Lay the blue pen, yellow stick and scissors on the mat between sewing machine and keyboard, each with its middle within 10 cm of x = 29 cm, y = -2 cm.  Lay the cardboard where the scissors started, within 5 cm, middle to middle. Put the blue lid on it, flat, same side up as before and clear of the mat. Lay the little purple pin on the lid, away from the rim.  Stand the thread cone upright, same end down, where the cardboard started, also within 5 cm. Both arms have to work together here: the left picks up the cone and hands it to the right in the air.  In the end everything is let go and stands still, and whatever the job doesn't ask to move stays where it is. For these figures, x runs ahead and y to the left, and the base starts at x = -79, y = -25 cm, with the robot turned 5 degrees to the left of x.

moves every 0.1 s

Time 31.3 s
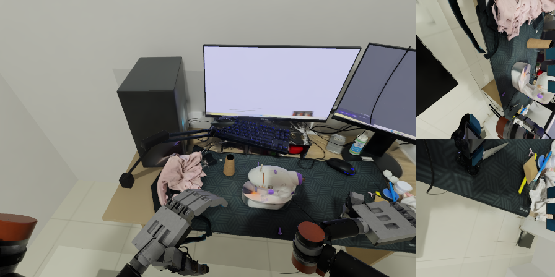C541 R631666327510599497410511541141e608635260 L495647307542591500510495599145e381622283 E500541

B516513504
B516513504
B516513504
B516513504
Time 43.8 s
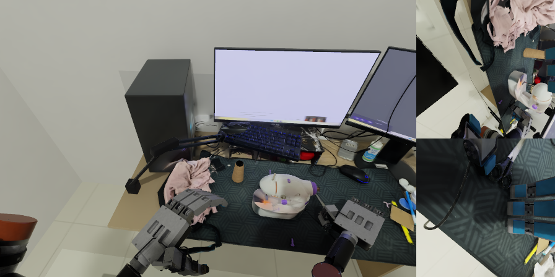C542 R618682336511599503402511485039e622637249 L494647305542591500511495599145e380623283 E500541

R500498503500497500500
R500500506500493500500
R500500505500494500500
R500500504500495500500
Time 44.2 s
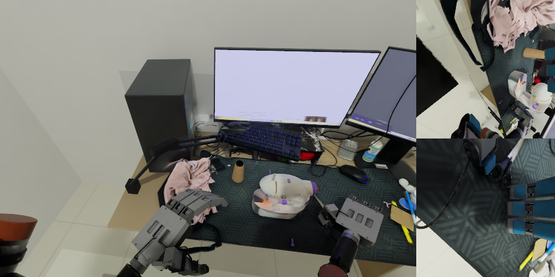C542 R618682338510599504403511477039e627637248 L494647305542591500511495599145e380623283 E500541

R500500505500494500500
R501499505500495500500
R501499504500496500500
R500500503500497500500
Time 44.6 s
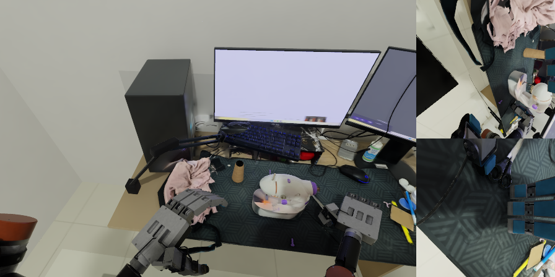C542 R618682340510599505405511470039e631636248 L494647305542591500511495599145e380623283 E500541

R500500503500497500500
R500500503500496500500
R500500503500497500500
R500500503500498500500
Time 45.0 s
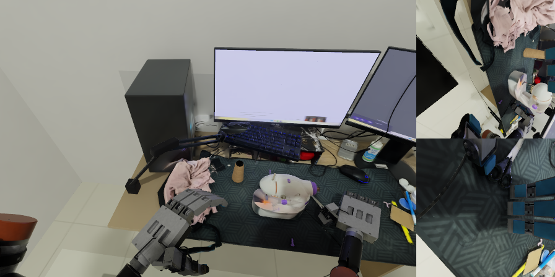C542 R618682341510599505407511466039e633635247 L494647305542591500511495599145e380623283 E500541

R500499503501497500500
hold
R500500501500498500500
R499500502
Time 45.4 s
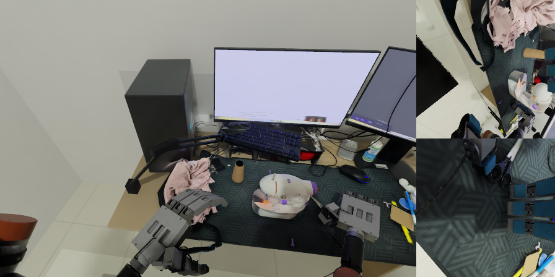C542 R617682342509599506408511462039e635635247 L494647305542591500511495599145e380623283 E500541

R500500502500498500500
R500500503500497500500
R500500503
R500500502500498500500
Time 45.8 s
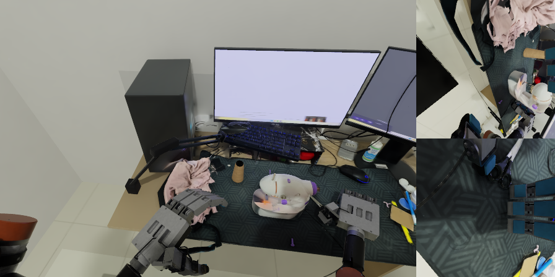C542 R617682343509599506409511459039e637634247 L494647305542591500511495599145e380623283 E500541

R499500502500497500500
R500499502500497500500
hold
hold
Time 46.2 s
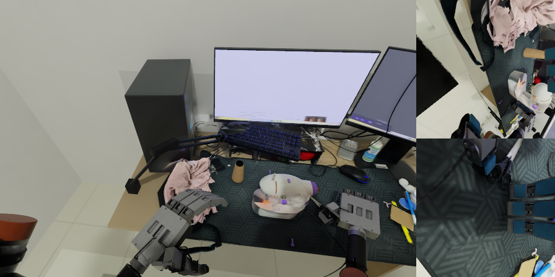C542 R617682343509599507411511456039e639633247 L494647305542591500511495599145e380623283 E500541

hold
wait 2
R499500505500496500500
R498500509500491500500
R499500510500490499500
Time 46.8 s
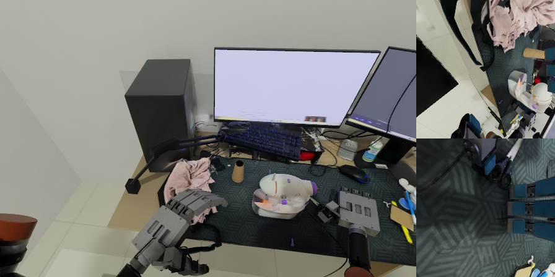C542 R616682346508599507415511449039e642632248 L494647305542591500511495599145e380623283 E500541

R499500510500491499500
R498499510500491500500
R498499510500490500500
R498500510500490500500
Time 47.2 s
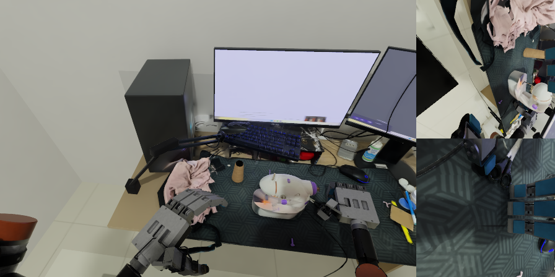C541 R609680349507599508423511438039e642626249 L488645305542591500511495599145e374621283 E500541

R498500510500491500500
R498499510500491499500
R497499511500490499500
R497500511500490500500
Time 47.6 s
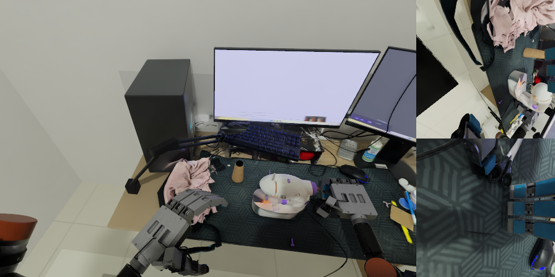C541 R607680355505599509434510425039e648622252 L488645305542591500511495599145e374621283 E500541

R497500510500491500500
R497499511500491499500
R496499511500491499500
R498499506501495499500
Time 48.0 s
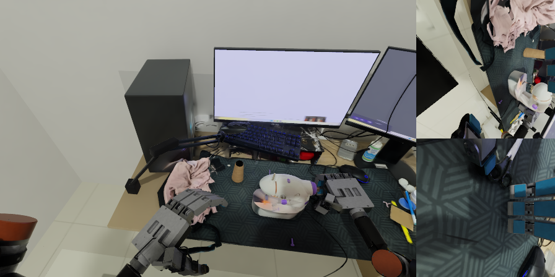C541 R605680359504599510445511417039e651618256 L488645305542591500511495599145e374621283 E500541

R499499506501495500500
R497500507500493500500
R498500507500494499500
R499499504500497500518
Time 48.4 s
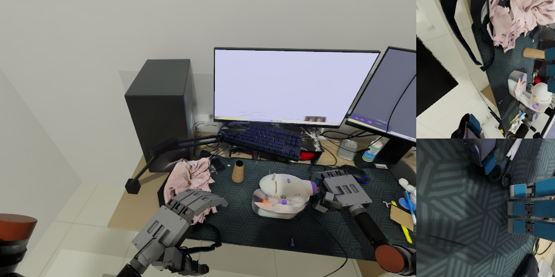C541 R604680361503599511452511413043e652616259 L488645305542591500511495599145e374621283 E500541

R501499501500500500518
R500500500500500500508
hold
R501494500
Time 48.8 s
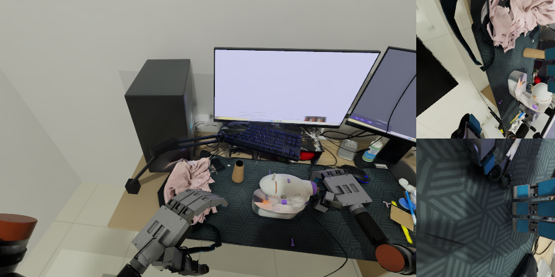C541 R604679361504599511452511413053e653615259 L488645305542591500511495599145e374621283 E500541

R502488499
R503486498
R504487497
R504488497
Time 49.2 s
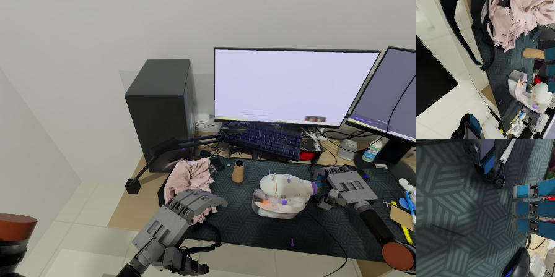C541 R605673360504599511453511413054e656613257 L488645305542591500511495599145e374621283 E500541

R503492498
R501497500
hold
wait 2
R507501500500501500500e501499498
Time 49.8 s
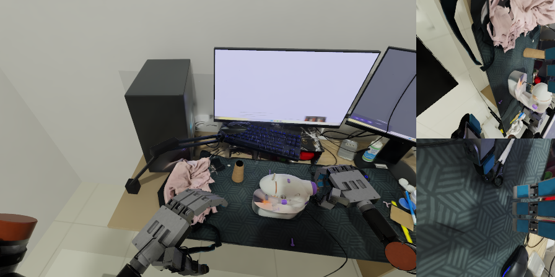C541 R606672360503599511452511413054e657612256 L488645305542591500511495599145e374621283 E500541

R525504502501504499500e504498495
R548507502503507498500e507496491
R566508499504509498500e511494487
R579507495505509496500e513492484
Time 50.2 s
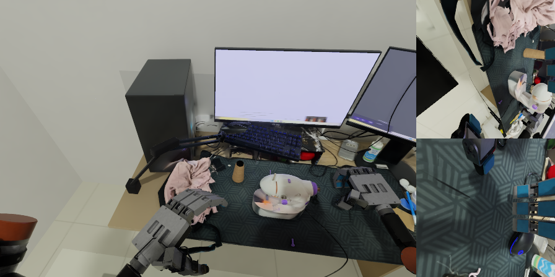C542 R635677361507599515443517419054e667613252 L494647305542591500511495599145e380623283 E500541

R586504490505508495500e513490482
R587500485505507495500e514489482
R583496480505505494500e513488483
R573494478503504494500e512488485
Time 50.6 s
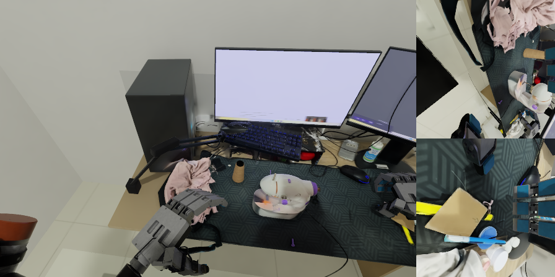C542 R671676353515596522438527427055e672608244 L494647305542591500511495599145e380623283 E500541

R560493479502502495500e510489487
R544493482501501496500e507492490
R526496489e504495494
R509498496e501498498
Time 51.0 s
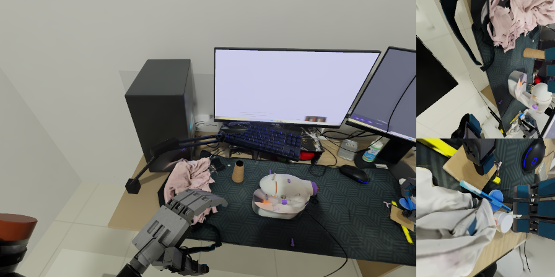C542 R687674347520595523438531428055e675605241 L494647305542591500511495599145e380623283 E500541

hold
hold
hold
hold
R500502500500499500517
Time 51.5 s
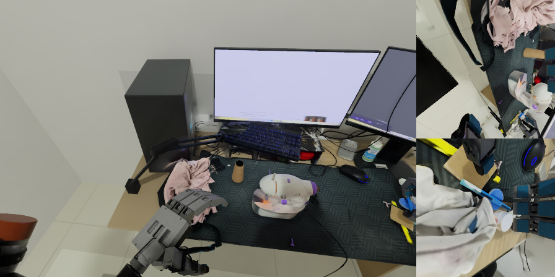C541 R681671347520595523438531428059e669603240 L488645305542591500511495599145e374621283 E500541

R500504499500499500517
R500504500501500500523
R499504500501500500518
R499507500500500500508
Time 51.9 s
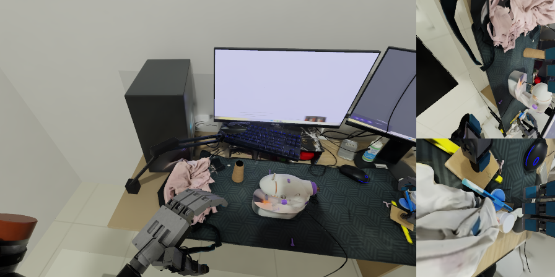C541 R681673346520595524438531428086e668604241 L488645305542591500511495599145e374621283 E500541

R500509500
R500508500
R500506500
R495504496
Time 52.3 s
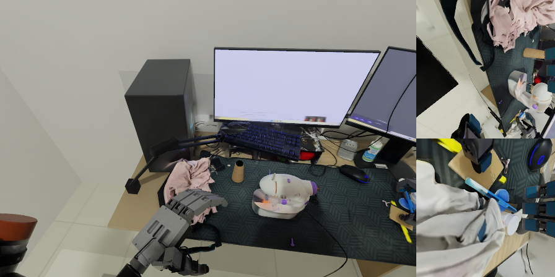C541 R681676346520595524438531428084e666607242 L488645305542591500511495599145e374621283 E500541

R491502491
R490501490
R490501490
R494501493
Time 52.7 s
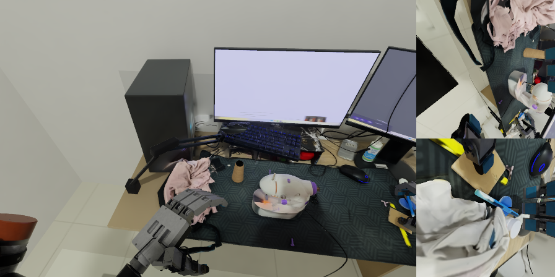C542 R683678343520595524438531428083e673608239 L494647305542591500511495599145e380623283 E500541

R494501493
R492500491
R490501490
R490501490
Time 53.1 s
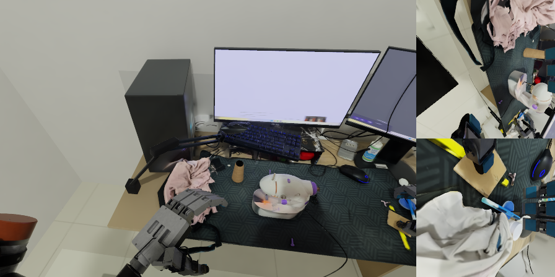C542 R680678339520595524438532428082e674607236 L494647305542591500511495599145e380623283 E500541

R494501493
R494501493
R491501491
R490501490
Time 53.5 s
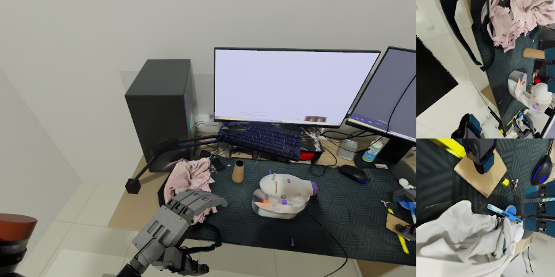C542 R677678336520595524438532428082e674607234 L494647305542591500511495599145e380623283 E500541

R490501490
R493501493
R493501493
R491500491
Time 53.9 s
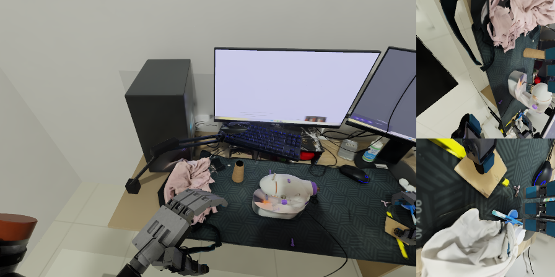C542 R673678333520595524438532428082e674606232 L494647305542591500511495599145e380623283 E500541

R491501490
R491501490
R493501493
R493501493
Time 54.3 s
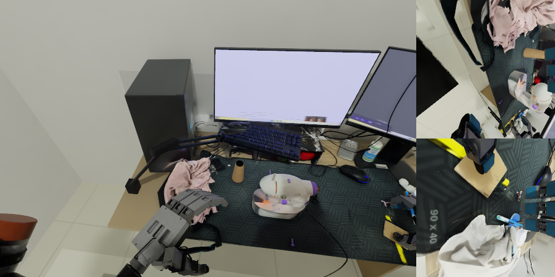C542 R669678329520595524438532428082e674606230 L494647305542591500511495599145e380623283 E500541

R492501491
R491501490
R490501489
R494501493
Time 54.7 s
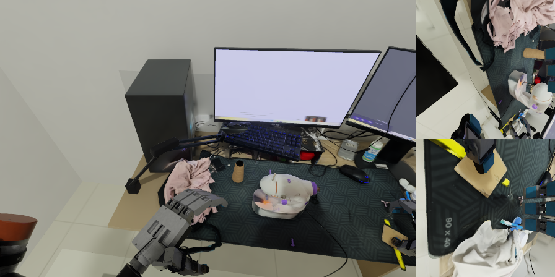C542 R666679325520595524438531428083e674606227 L494647305542591500511495599145e380623283 E500541

R495501493
R494500489
R494500489
R494501489
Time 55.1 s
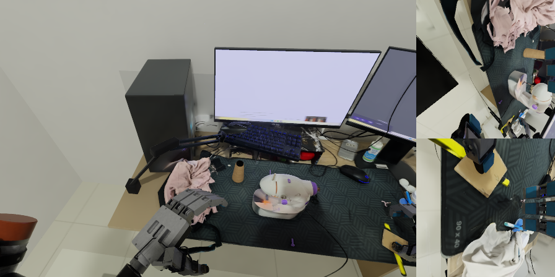C542 R663678321520595524438532428083e674605225 L494647305542591500511495599145e380623283 E500541

R494501488
R495501489
R497495494
R498490497
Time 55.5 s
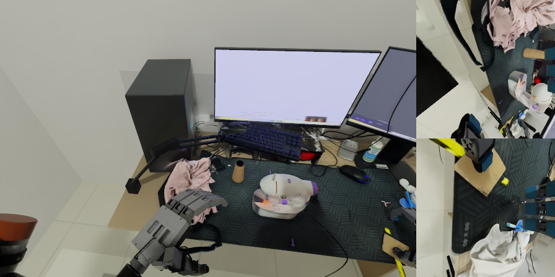C542 R661677317520595524438531428085e675604223 L494647305542591500511495599145e380623283 E500541

R497493495497503501500
R496498493495506502500
R495499493496506503500
R496499494497505503500
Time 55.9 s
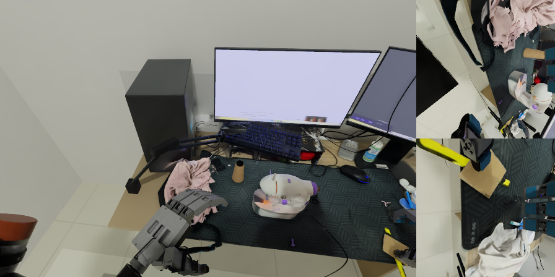C542 R660676315519597517432525431086e676602221 L494647305542591500511495599145e380623283 E500541

R497500495497504502500
R497500495497504502500
R496500495497504502500
R496500495497504502500
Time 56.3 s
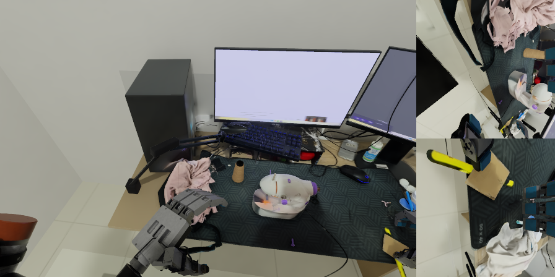C542 R659676313517598512428521434086e676601220 L494647305542591500511495599145e380623283 E500541

R497500496498504502500
R498500496498503502500
R498500497
R498500498498502501495
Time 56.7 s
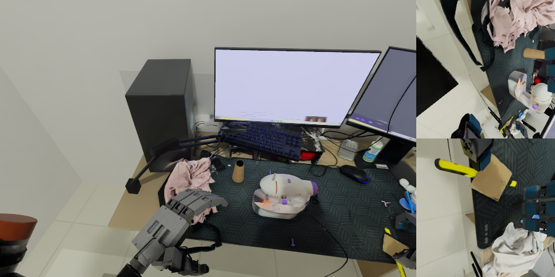C542 R658676311515599507424517437086e675601218 L494647305542591500511495599145e380623283 E500541

R498500498498503501495
R498499498
R499500497499501501500
R499500497498502501500
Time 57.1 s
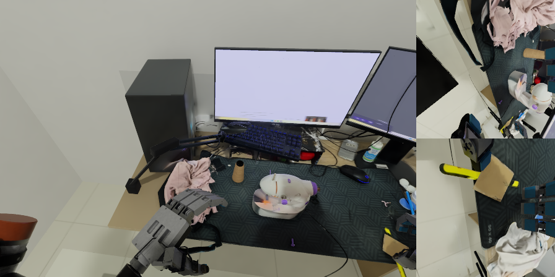C542 R657676310514599505422514439083e675602218 L494647305542591500511495599145e380623283 E500541

R499500498
R498500499499502501500
R498500498
R498500498499501501500
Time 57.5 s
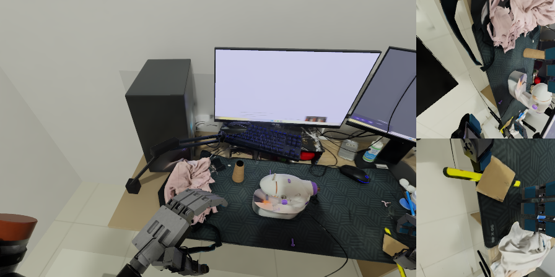C542 R656676309513599503420513441083e675602217 L494647305542591500511495599145e380623283 E500541

R499500498499502501500
R499500498499502501500
R499500498
R499500498499501501500
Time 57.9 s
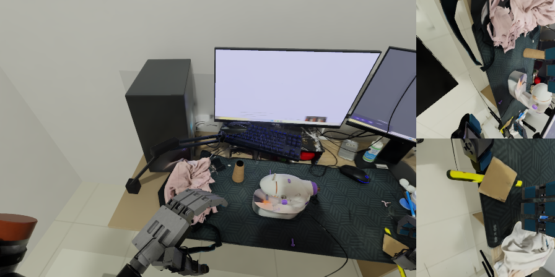C542 R656676308512599501419510442083e674602217 L494647305542591500511495599145e380623283 E500541

R499500498498502501500
hold
hold
hold
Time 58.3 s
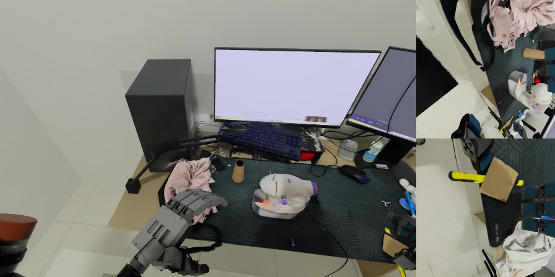C542 R656676308511599499418509443083e674603217 L494647305542591500511495599145e380623283 E500541

hold
R501505503
R501510506501499499500
R501509505
R501507502
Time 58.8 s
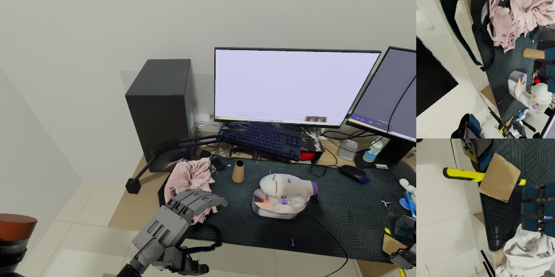C542 R656679310512599500419510443083e673605218 L494647305542591500511495599145e380623283 E500541

R500506501
R500505500500500500492
R500503500500500500492
R500502500499500500495
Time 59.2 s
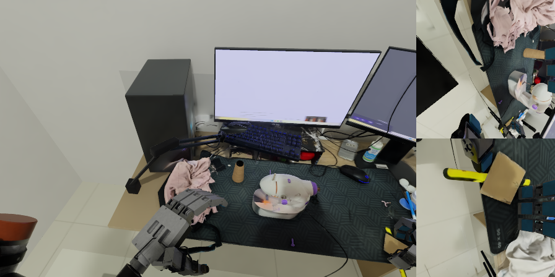C542 R656681310512599500419510443072e673606218 L494647305542591500511495599145e380623283 E500541

R500501500499500500494
R500500500500500500493
R500501500500500500495
R500501500500500500494
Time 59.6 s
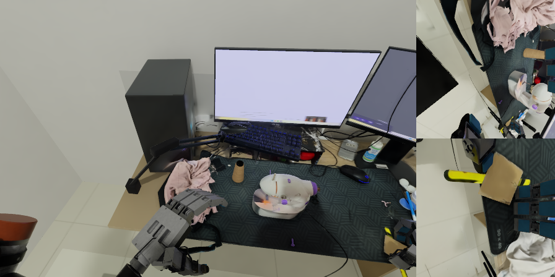C542 R656681310512599500419510443059e673606218 L494647305542591500511495599145e380623283 E500541

R500500500500500500494
hold
hold
hold
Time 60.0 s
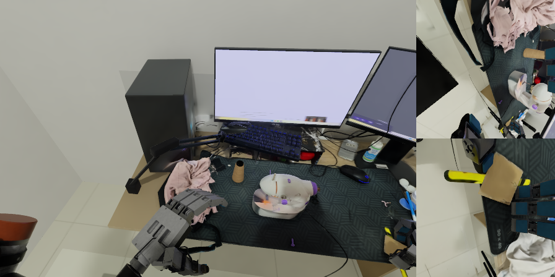C542 R656681310512599500419510443055e673606218 L494647305542591500511495599145e380623283 E500541

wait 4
R500495500
R499489501
R496488503
R494489504
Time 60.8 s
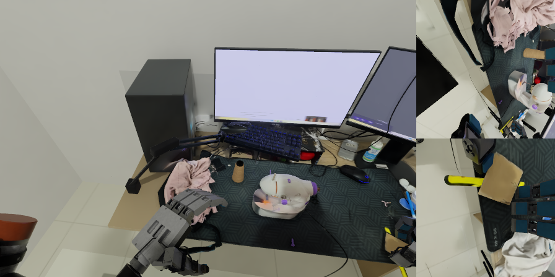C542 R655677310512599500419510443055e673604218 L494647305542591500511495599145e380623283 E500541

R493490505
R493490506
R495493504
R498497501
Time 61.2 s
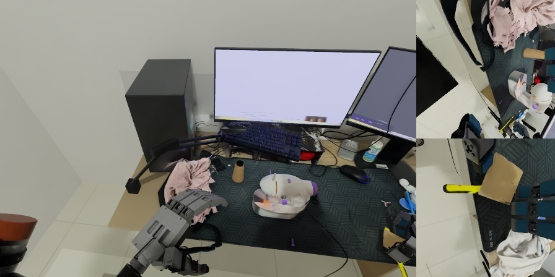C542 R653674312512599500419510443055e673605218 L494647305542591500511495599145e380623283 E500541

hold
hold
hold
R500501505501502500500e496507503
R496505517502507500500e485524511
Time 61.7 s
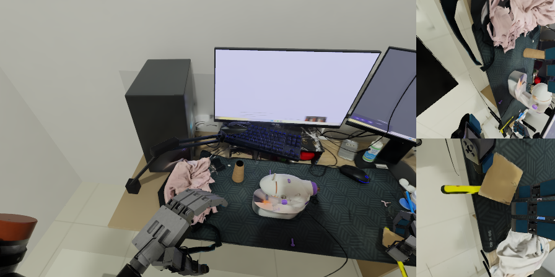C542 R653675314513599500417511446055e671608220 L494647305542591500511495599145e380623283 E500541

R488508530502512500500e472541523
R476508538501514501500e461548535
R465505539500513502500e456544542
R463500534499509502500e460532540
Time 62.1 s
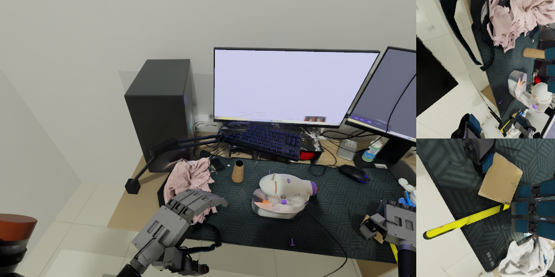C541 R637675328513599497408511463055e651622233 L488645305542591500511495599145e374621283 E500541

R472498523500504502500e474517527
R488498510e489506511
R498500502
hold
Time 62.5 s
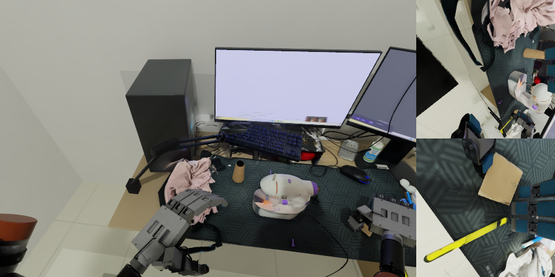C542 R638677333511599497407510465055e651628239 L494647305542591500511495599145e380623283 E500541

hold
hold
R500503499
R500507499499501500500
R501509499
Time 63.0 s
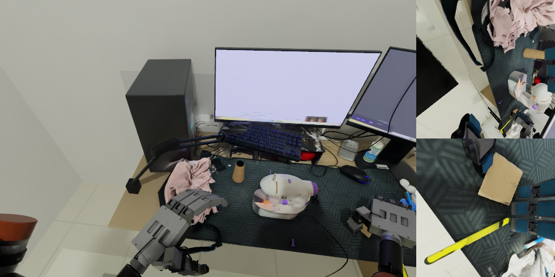C542 R639679333511599496407509466055e651629239 L494647305542591500511495599145e380623283 E500541

R501508499
R500505499
R500502500500500500529
R500500500500500500529
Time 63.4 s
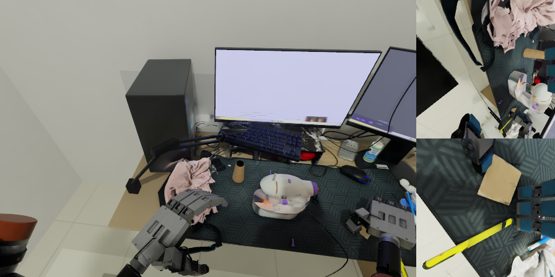C542 R639681332511599496406509466069e650629239 L494647305542591500511495599145e380623283 E500541

R500500500500500500512
hold
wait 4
R500494500
R500488500
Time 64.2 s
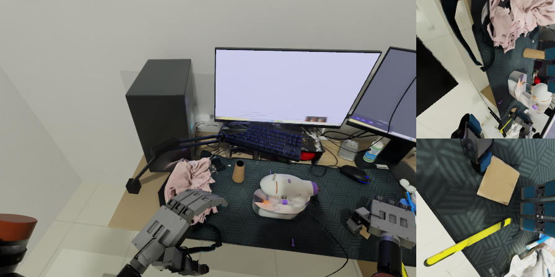C542 R639680332511599496407509466080e651629239 L494647305542591500511495599145e380623283 E500541

R500486500500500500460
R500486500500500500460
R500488500
R500494500501500500496
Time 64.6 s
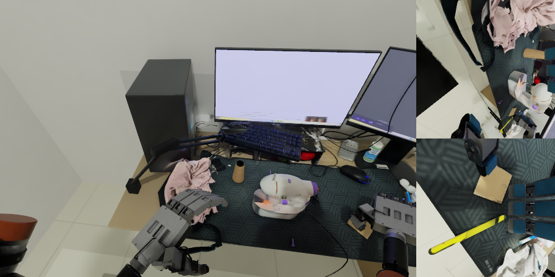C542 R639674332512599496407509466039e652628239 L494647305542591500511495599145e380623283 E500541

R500499501500500500495
hold
hold
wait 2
R501499500502501500500e497502498
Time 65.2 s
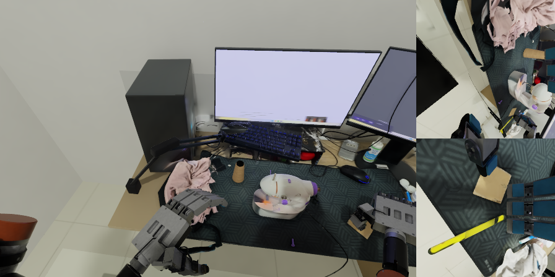C542 R639674333512599497406510466034e651628238 L494647305542591500511495599145e380623283 E500541

R503496499504504501500e490506493
R506493496507509501500e482511488
R511493491509513500500e473515482
R516498481508516500500e467516475
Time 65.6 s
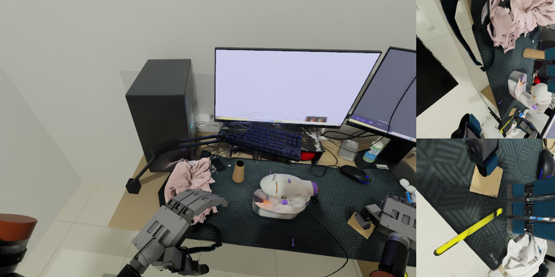C542 R643671330512599506402513482034e643633232 L494647305542591500511495599145e380623283 E500541

R521504469507518499500e463514470
R521511457504519498500e459511466
R520517448500519497500e458508466
R516519444497517496500e461503468
